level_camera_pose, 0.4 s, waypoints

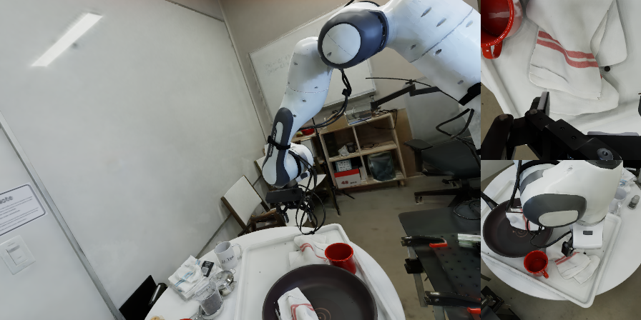R 66 495 835, -1 100 0, -89 -1 45, 89. Camera 649, -8 21 97, 94 34 0
R516624459499600500411499545089

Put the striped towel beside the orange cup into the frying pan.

R515629463500600499411501546089
